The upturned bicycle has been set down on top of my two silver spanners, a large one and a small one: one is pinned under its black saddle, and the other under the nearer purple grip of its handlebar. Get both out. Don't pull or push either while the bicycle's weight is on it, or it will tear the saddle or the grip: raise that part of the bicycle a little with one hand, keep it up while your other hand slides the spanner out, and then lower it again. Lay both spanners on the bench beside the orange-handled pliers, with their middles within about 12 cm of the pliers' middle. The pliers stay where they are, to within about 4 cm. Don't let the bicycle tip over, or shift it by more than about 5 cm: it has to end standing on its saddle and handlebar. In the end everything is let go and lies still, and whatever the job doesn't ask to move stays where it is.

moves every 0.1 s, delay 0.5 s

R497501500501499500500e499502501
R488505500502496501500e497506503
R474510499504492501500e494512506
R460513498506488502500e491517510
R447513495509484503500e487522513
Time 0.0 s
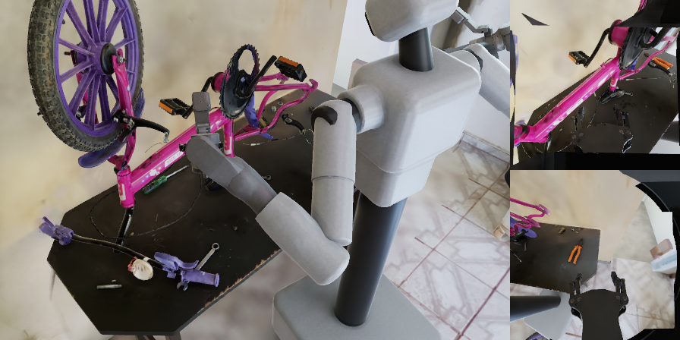C542 R647684586432557546556501583073e700679484 L466685476484557580599505516072e537678383

R436511491511481504500e484525516
R426506486513478506500e482526519
R420499480516476507500e480526522
R418493473518475507500e478525523
R419487466518474508500e477523524
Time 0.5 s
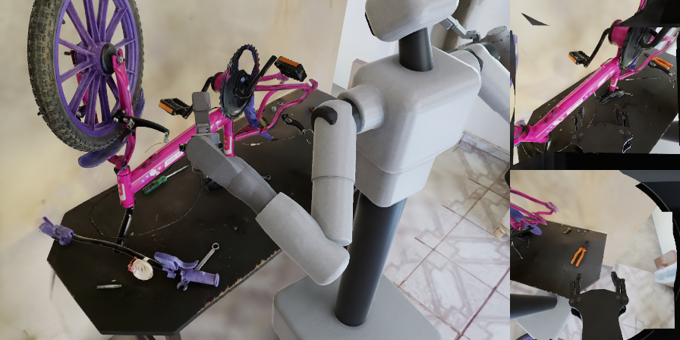C542 R635689586425553541545495589073e697684487 L466685476484557580599505516072e537678383

R424482460519475508500e478520525
R433479458519477508500e479517523
R443479457517479508500e480514521
R456481462514482507500e483511518
R468485469511486506500e487507514
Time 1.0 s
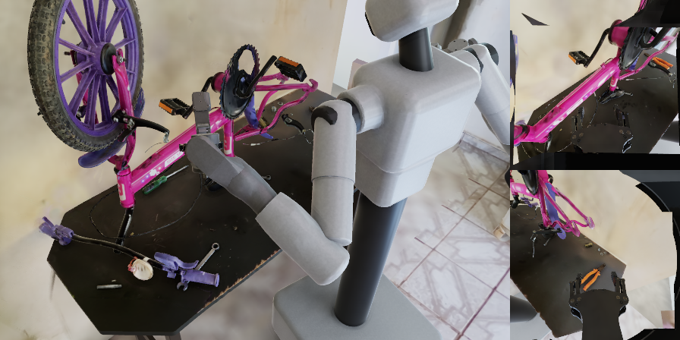C542 R598690576409537519508471595073e688695496 L466685476484557580599505516072e537678383

R482490481507492504500e492504508
R493495492503497502500e497502503
R498498498
hold
hold
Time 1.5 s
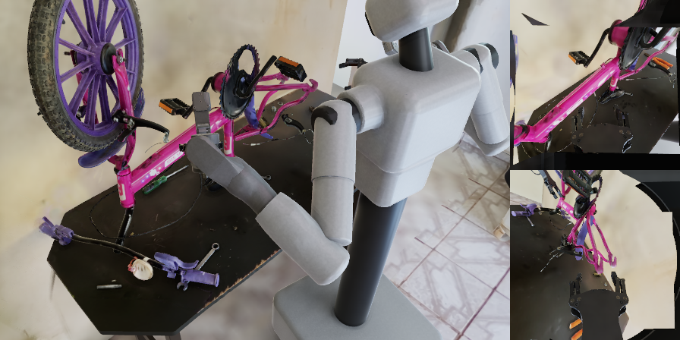C542 R570682556403523493480444581073e679703506 L466685476484557580599505516072e537678383

hold
R495501501e498501502
R484504503502502500500e494503506
R470509504505503499500e488505509
R458510500507503500500e483507513
R450508496510503501500e480507516
R448506490512502501500e479507517
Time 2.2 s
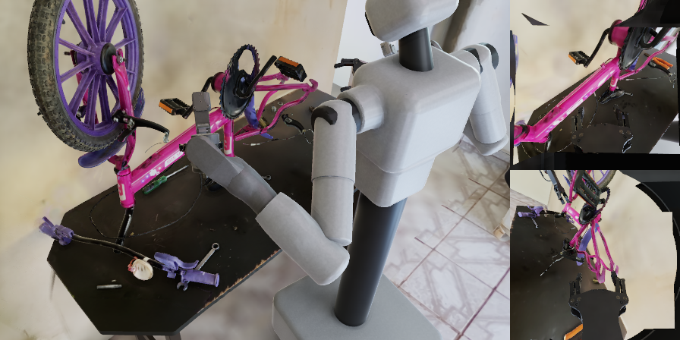C542 R566680553403521489478440577073e676704508 L466685476484557580599505516072e537678383

R449501484514500502500e479506518
R455496481514500503500e481504517
R466495482511499503500e485503513
R479496486507498502500e490501508
R491499494503499501500e495501504
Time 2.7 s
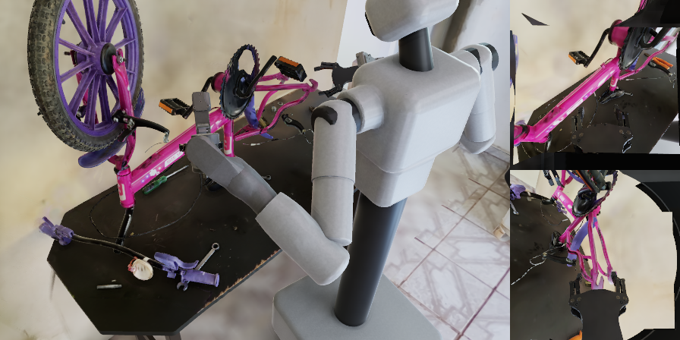C542 R548685555403523500483430569073e670706513 L466685476484557580599505516072e537678383

R498500499
hold
hold
hold
L500506500e502499499
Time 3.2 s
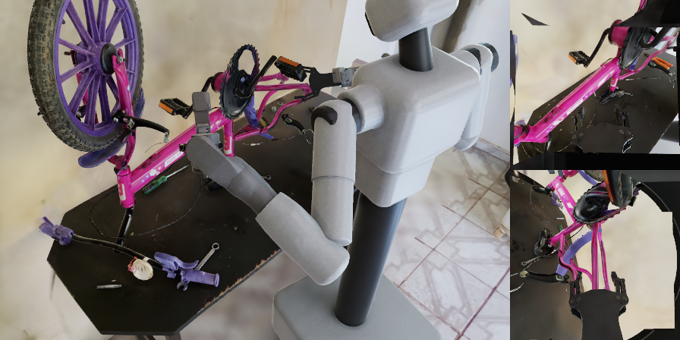C542 R531683548402518504486417554073e663708519 L466685476484557580599505516072e537678383

L499521499498499501500e509498497
L500541498496498501500e519495495
L506557498496497502500e527491493
L514566499497496502500e535487492
L525567499499495501500e539483493
L533562499502494500500e541479494
L539552499505493500500e541477496
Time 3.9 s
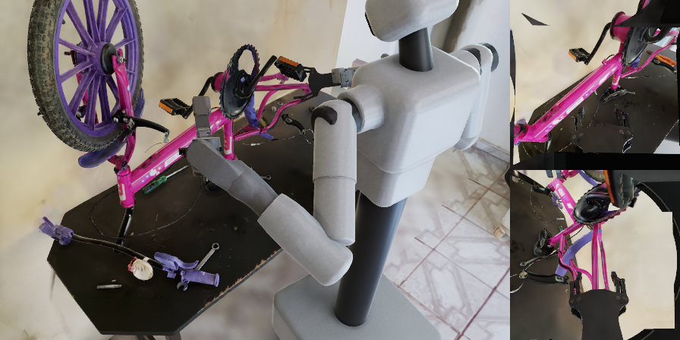C542 R531683548402518504487417554073e662708519 L465691476482558579598507517072e540677382

L541539500507491500500e539475499
L539526500508489499500e535475501
L533515499508489498500e530478502
L525508498507490498500e523482503
L516504498504494499500e514488502
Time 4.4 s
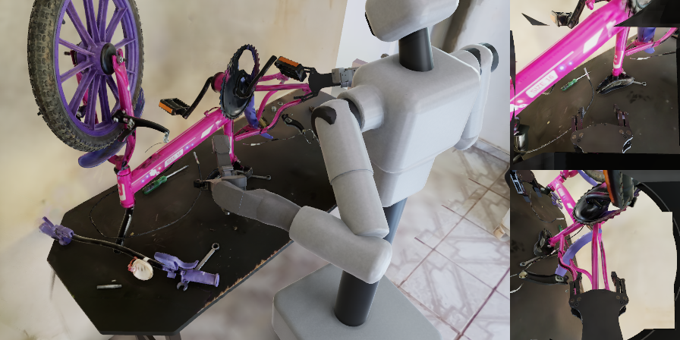C542 R531683548402518504487417554073e662708519 L473720475470557577595514527072e557670379

L508502499e506494501
L502500500
hold
hold
hold
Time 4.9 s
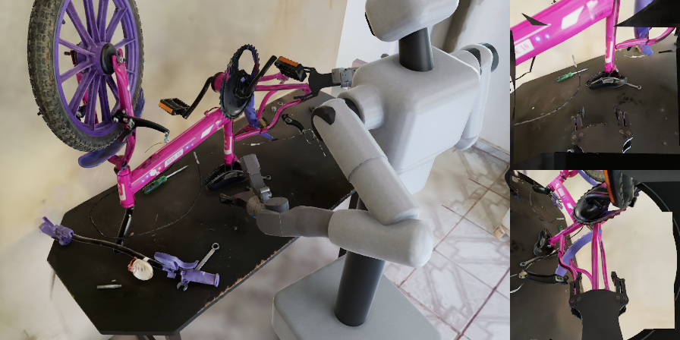C542 R531683548402518504487417554073e662708519 L487729475456546577589510545072e572660380

L500501501500499499500e500501501
L498502506502496498500e498506501
L496503514504494497500e495513502
L496505522506492496500e491519502
L496507528507491494500e488524504
L500510532507490492500e485529505
L503512536506490491500e482531508
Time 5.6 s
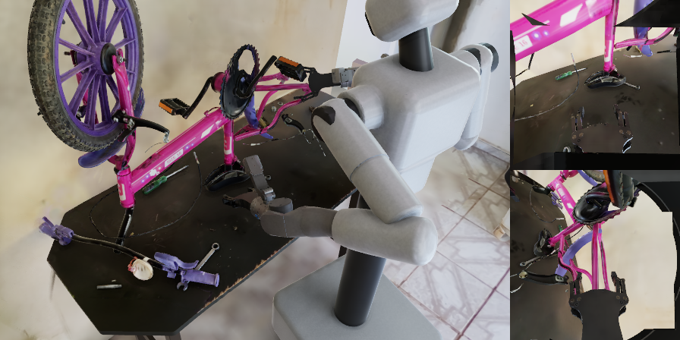C542 R531683548402518504487417554073e662708519 L488730475455546576588508547072e573660380

L509514539504491490500e479534510
L514515541502493490500e477535512
L520515541500495490500e475534515
L525515540498496490500e474533517
L529513537496498491500e473531519
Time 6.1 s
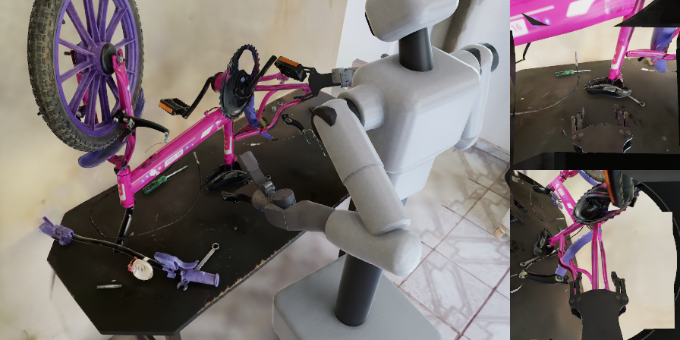C542 R531683548402518504487417554073e662708519 L486734486446544572578495562072e567671382

L531510534494501494500e472528520
L530508528493503496500e472525521
L529506523492504498500e473522521
L526503517491505500500e475519520
L522501514491505502500e477515519
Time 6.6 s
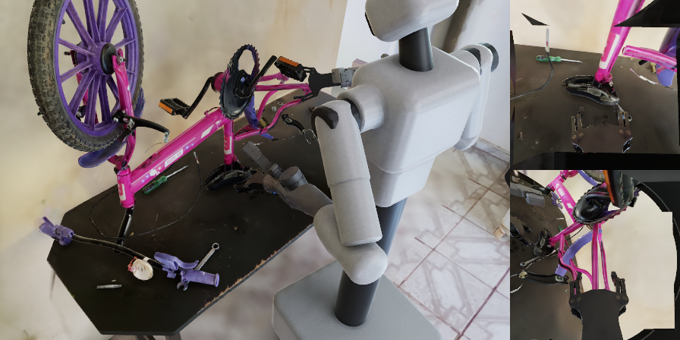C542 R531683548402518504487417554073e662708519 L494742504445555563567483572072e556687389

L517499510492505503500e480512517
L513499507494504503500e483509514
L508498504496503503500e487505510
L505499503497503502500e492503506
L502500501e497501503
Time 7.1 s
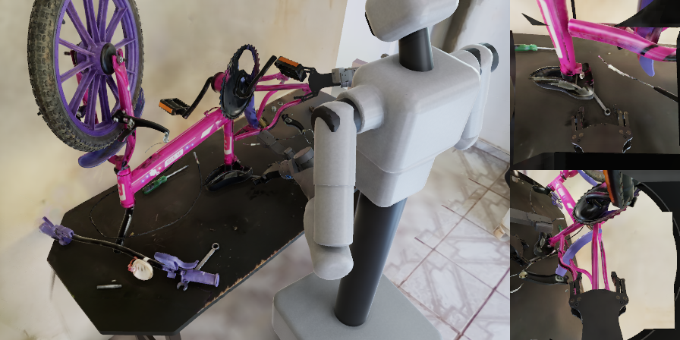C542 R531683548402518504487417554073e662708519 L507747514450567556569491572072e543698398

hold
hold
hold
hold
R494502500500500500474 L500506501500497500473
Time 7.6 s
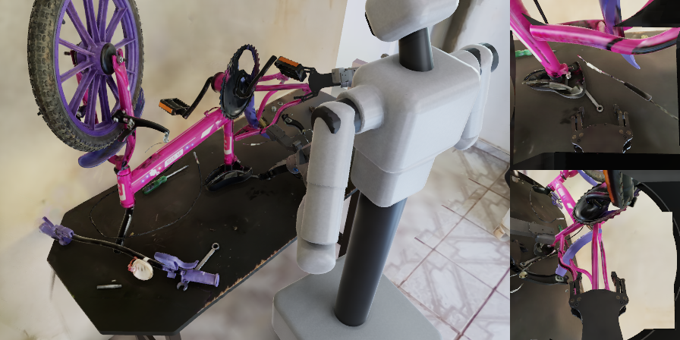C542 R531683548402518504487417554073e662708519 L512746516451569552573500569072e537701403

R488503500500500500474 L500512503500495500473
R485503499500500500483 L501515504500494500482
R488501499 L500511503500496500500
R488501499500500500489 L500509502500498499489e513503503
R487500500500500500489 L499508501500499500490e512501501
R486500499500500501493 L498510499500499500494
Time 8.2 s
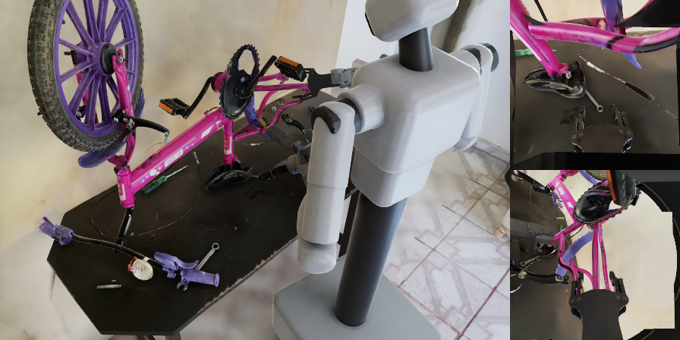C542 R529684548402519504486417554057e662708520 L512748517449569551571500570056e538702404

R490499499 L498507500
R495499499500500500463 L498503500
R498498500500500500463 L499503499
R498499499500499500476 L499503499
R499499499500499500483 L499503499
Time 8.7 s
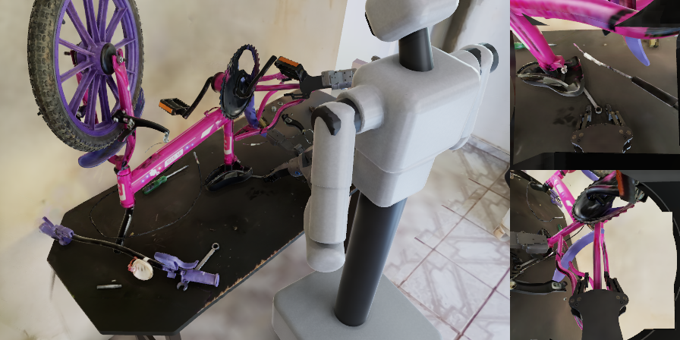C542 R523686548402519504486417554038e656709521 L512753518447569549568500574036e543704407

R499499499500500500483 L500503499
R499499499500500500483 L500503498
R498495498 L500503498
R497491498 L500503498
R497488498 L500503498
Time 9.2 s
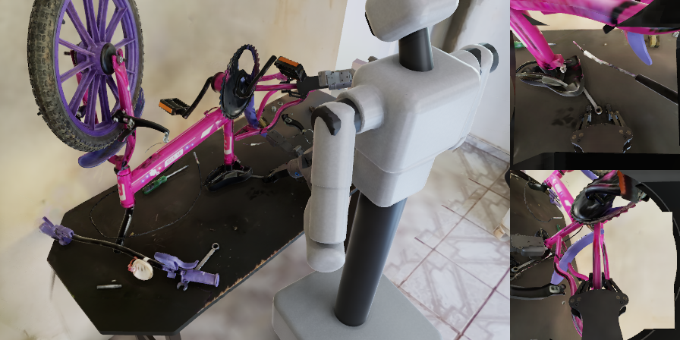C542 R522686548402519504486417554018e654709522 L512753518447569549567500574036e543704407

R497487498 L500503498
R497485497501499503490 L500503498e507500500
R497482496501499503490 L500503498e508500500
R496480496501499503490 L501503498
R496478495502499504490 L501503498
R496477494502499505490 L501503498
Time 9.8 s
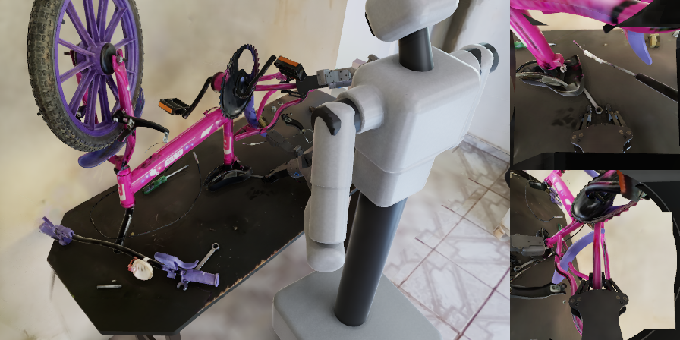C542 R521686548402521504484418555018e653709522 L512753518446569549567500574036e543704407

R496476493502499505490 L500503498
R497474492501499506490 L500502498
R497473491501498506490 L501503498
R496472491502498506490 L501503498
R496471491502498506490 L501502498
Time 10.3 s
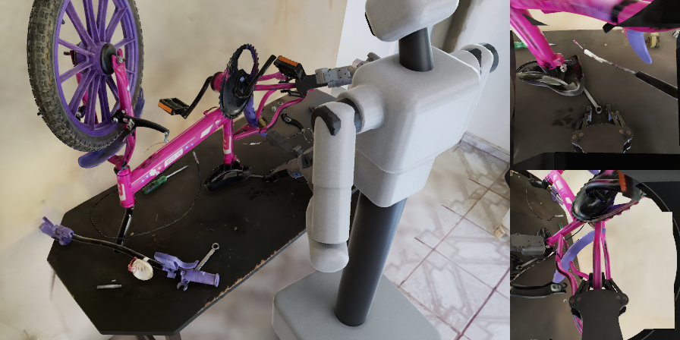C542 R521686549403524505483418555019e652709523 L511753518446569549567500574036e545704407

R496470490502498507490 L501502498
R496470490502498507490 L501503498
R496469489502498507490 L501503498
R496468489502497507490 L501502498
R496468489503497508490 L501502498
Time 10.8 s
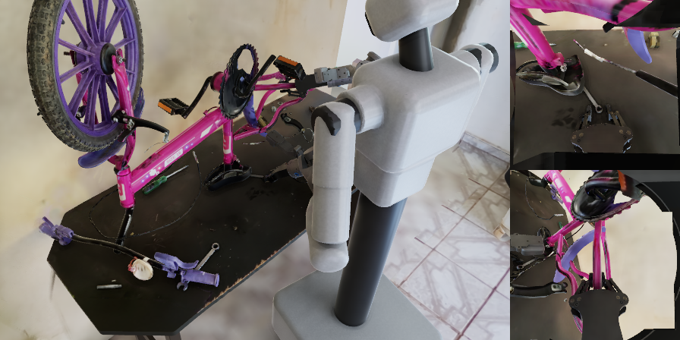C542 R521686549403525505482419556018e651709524 L511753518446569549567500574036e545704407

R496468489503497508490 L501503498
R496467488502498508490 L501503498
R496467488502498508490 L501502498
R496466488502497507490 L501502498e506500500
R496468489503497507490 L501503498e506500500
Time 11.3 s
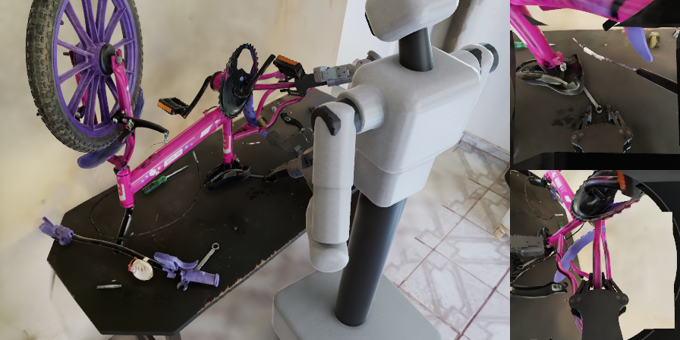C542 R521686549404526506482419556018e650709524 L511753518446569549567500574036e545704407

R497469489503497508490 L501503498
R497471490502498508490 L501503499
R497471490502498507490 L501503499
R497471490502498507490 L501502498
R497471490502498507490 L501502498
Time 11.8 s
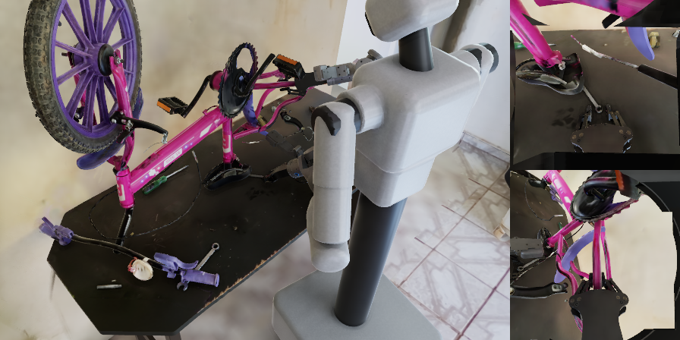C542 R520684548404526506482419556018e650709524 L511753518446569549567500574036e545704407

R497472490503498507490 L501503498
R497472490503497507490 L501503499
R497472491502497507490 L501503499
R497472491502497507490e493501497 L500503498
R497472491502498507490 L500503498
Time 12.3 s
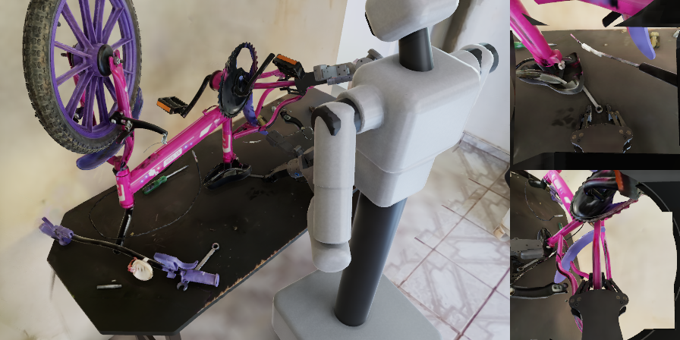C542 R520684548403526506482419556018e649709524 L511753518446569549567500574035e546704407

R497473492502498507490 L501502499
R498474492502498507490 L501502498
R498474491502498507490 L501503498
R497474491502498507490 L499502500499500499493
R497473492502498507490 L497500502499500499493
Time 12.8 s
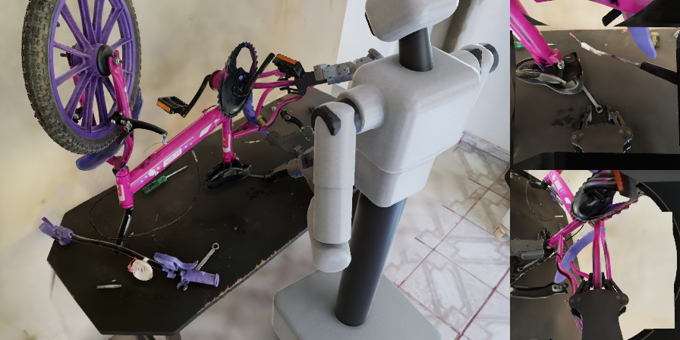C542 R520683548403525505482419556018e649709524 L511753518446569549567500574035e546704407

R497473491502498507490 L498500502499500500466
R497473491502498507490 L499500501500500500469
R497473492502498507490 L499500501500500500483
R497473492502498507490 L500499501500500500484
R497473491502498507490 L500499501500500500484
R497473491502498507490 L500499500500500500484
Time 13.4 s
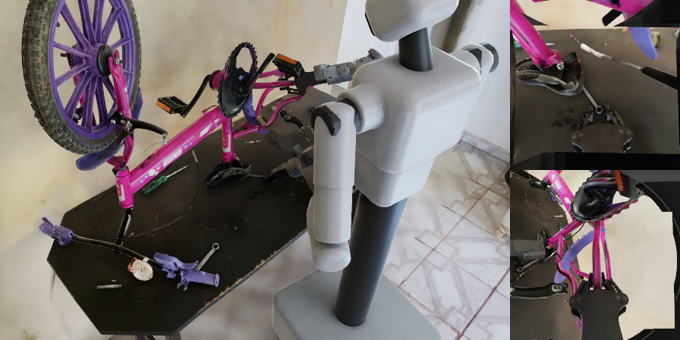C542 R520683548403525505482419556018e649709524 L511753519447570549568500574024e546705407

R497473492502498507490 L502499500500505500490
R497473492502498507490 L504499499500510500490
R497473491502498507490 L506498497500514500490
R497473491502498507490 L507498496500517501490
R497473492502498507490 L507498495500517501490
R497473492502498507490 L507498495500517501490
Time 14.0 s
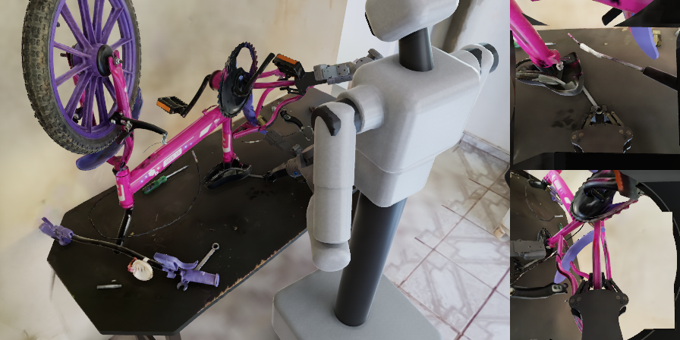C542 R520683548403525505482419556018e649709524 L511754519448570549569500573016e545704407

R497473491502498507490 L508497495500517500490
R497473491502498507490 L508498494500517500490
R497473491502498507490 L508497494501517501490
R497473492502498507490 L509498493500517501490
R497473492502498507490 L508498494500515501490
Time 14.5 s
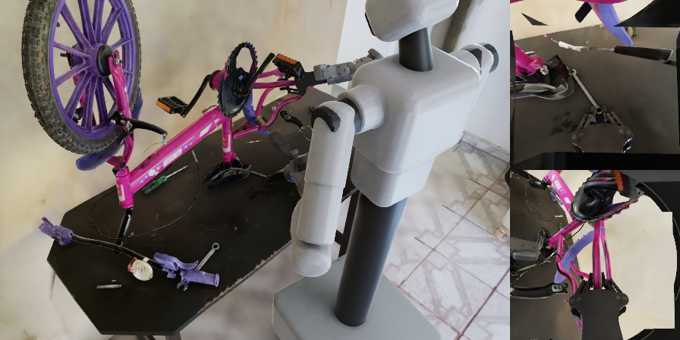C542 R520683548403525505482419556018e649709524 L515754518463570561586500552016e532697399

R497473491502498507490 L506498496500513501490
R497473491502498507490 L510492494505512501490
R497473492502498507490 L515485492510511500490
R497473492502498507490 L519486488510512500490
R497473491502498507490 L519486488509512500490
